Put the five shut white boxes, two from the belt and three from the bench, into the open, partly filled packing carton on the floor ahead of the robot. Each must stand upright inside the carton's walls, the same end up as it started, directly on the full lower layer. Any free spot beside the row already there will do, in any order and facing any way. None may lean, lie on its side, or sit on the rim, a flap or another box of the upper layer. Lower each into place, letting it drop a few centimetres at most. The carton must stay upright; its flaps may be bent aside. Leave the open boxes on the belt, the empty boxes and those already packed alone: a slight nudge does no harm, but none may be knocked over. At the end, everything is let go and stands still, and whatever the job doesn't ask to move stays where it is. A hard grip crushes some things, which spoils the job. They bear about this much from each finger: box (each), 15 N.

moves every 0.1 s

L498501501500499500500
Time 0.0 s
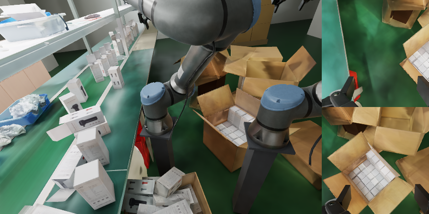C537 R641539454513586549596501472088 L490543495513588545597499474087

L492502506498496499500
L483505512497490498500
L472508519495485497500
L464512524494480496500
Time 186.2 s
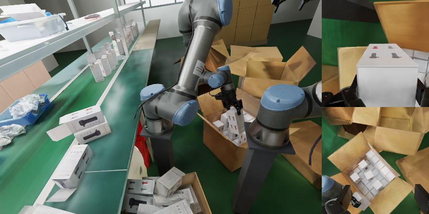C537 R641539454513586549596501472087 L603682448521591464455542579070

L502503500
L501503500
hold
hold
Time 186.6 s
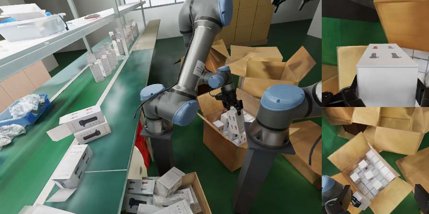C537 R641539454513586549596501472087 L603682448521591464454541579070

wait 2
L502505502
L505510504
L507513507
L507513507501500501500
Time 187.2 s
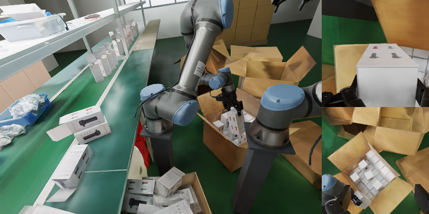C537 R641539454513586549596501472087 L605686450521591464454541579070

L507513507
L507513506
L507513506
L507513506
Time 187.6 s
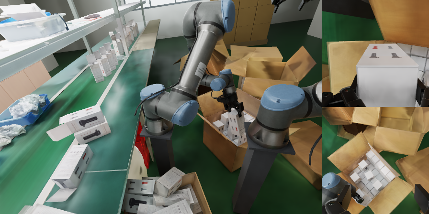C537 R641539454513586549596501472087 L607691453520591465454540579070

L506513507
L506514507501500500500
L506514507
L505514506
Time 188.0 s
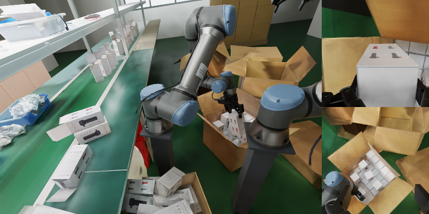C537 R641539454513586549596501472087 L610696455520592466454540579070

L505514506501500501500
L505514506
L506514507
L505514506
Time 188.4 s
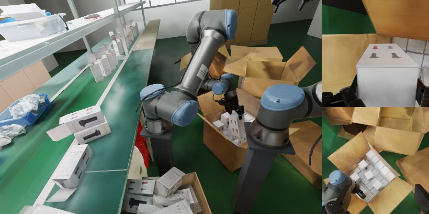C537 R641539454513586549596501472087 L612701457519592466454539580070

L505514506
L504515506501500501500
L504515506
L503515506
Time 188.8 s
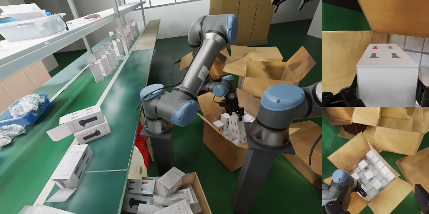C537 R641539454513586549596501472087 L613706460518593467453538580070

L503515505
L503515506501501500500
L503515506
L503514506
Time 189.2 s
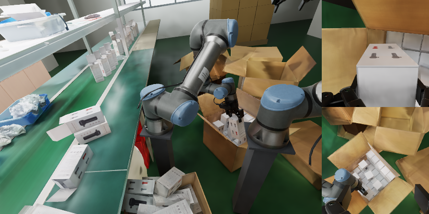C537 R641539454513586549596501472087 L614711462518593468454537581070

L503515504
L502516504501501501500
L501516504
L501516504
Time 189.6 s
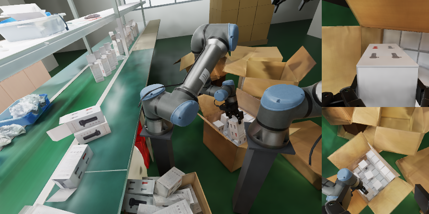C537 R641539454513586549596501472087 L615717463517593468454536581070

L502516504
L502516505501501500500
L502516505
L501515504
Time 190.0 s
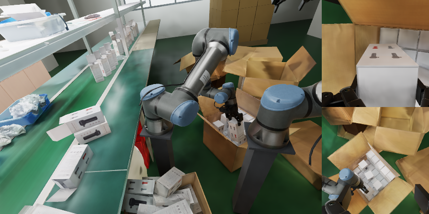C537 R641539454513586549596501472087 L616723465517594469455535582070

L500516503
L500516503501501501500
L499517503
L500516502
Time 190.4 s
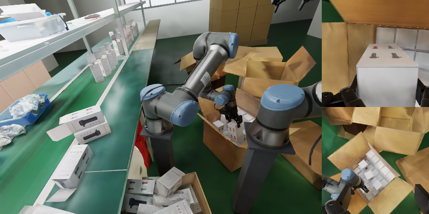C537 R641539454513586549596501472087 L616729466516594470455534583070

L499516501500501500500
L500516502
L499517502500502500500
L500516502
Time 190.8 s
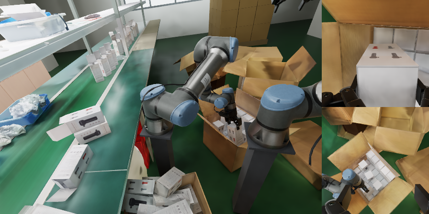C537 R641539454513586549596501472087 L616735466516594470457534583070

L499516502
L498516500
L497517500500501500500
L498517500
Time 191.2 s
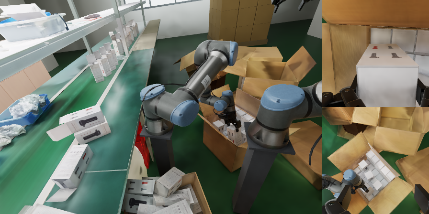C537 R641539454513586549596501472087 L616741467515594469457534584070

L498517501500502500500
L498516500
L497516500
L498516500500501500500
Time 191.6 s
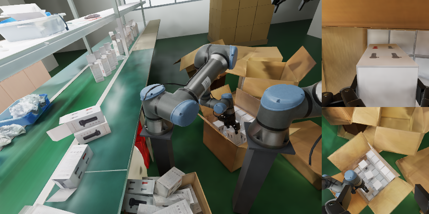C537 R641539454513586549596501472087 L615746467515594469459534584070

L499513499505501502500
L501510497509501505500
L502509494513500507500
L502510494513500507500
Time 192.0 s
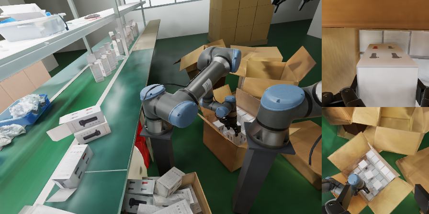C537 R641539454513586549596501472087 L615750466509598480458522588070

L502510494513500506500
L502510494512500506500
L502508496509500504500
L501507497507500503500
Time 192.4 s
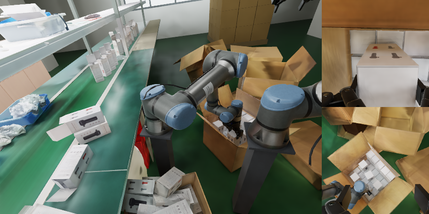C537 R641539454513586549596501472087 L616754464503600494457506590070

L500504498503500502500
L500502499
L500500500500500500517
L500500500500500500517
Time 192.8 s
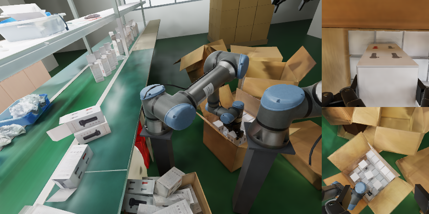C537 R641539454513586549596501472087 L616754463502600496457504590076

L500500500500500500517
L499500500500500500505
hold
hold
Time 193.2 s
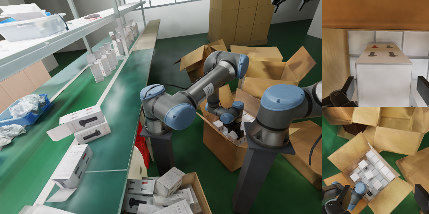C537 R641539454513586549596501472087 L616754463502600496457504590087

hold
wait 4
L500494500
L500488500
L501485500
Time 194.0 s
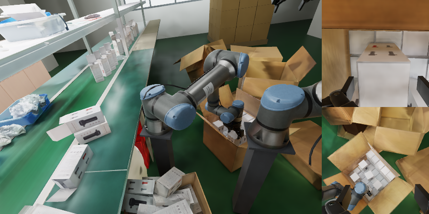C537 R641539454513586549596501472087 L616752463502600496457504590087

L501485500
L500485500
L500486500
L500486500
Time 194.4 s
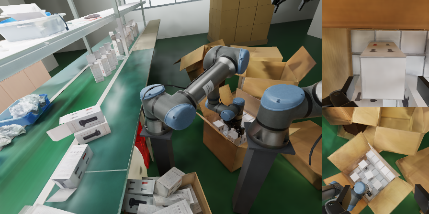C537 R641539454513586549596501472087 L616747464502600496457504590087

L500485500
L500485500
L500491500
L500497500
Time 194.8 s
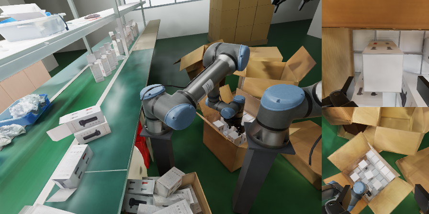C537 R641539454513586549596501472087 L616743464502600496457504590087

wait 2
L500495500
L498479502
L496457504
L492435505
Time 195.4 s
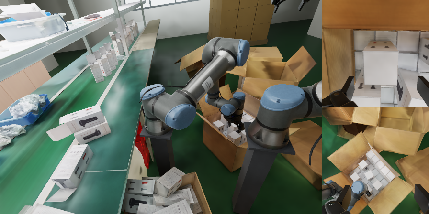C537 R641539454513586549596501472087 L615733464502600496457504590087

L486420502
L478409498
L470404492
L463404486
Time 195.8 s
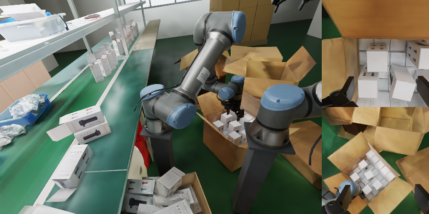C537 R641539454513586549596501472087 L606700463502600496457504590087

L456410480
L452418474
L451430471
L454443470
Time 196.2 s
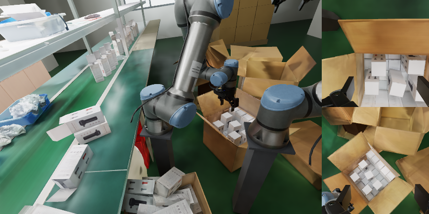C537 R641539454513586549596501472087 L589671453502600496457504590087

L459457472
L468470477
L480482485
L492493494
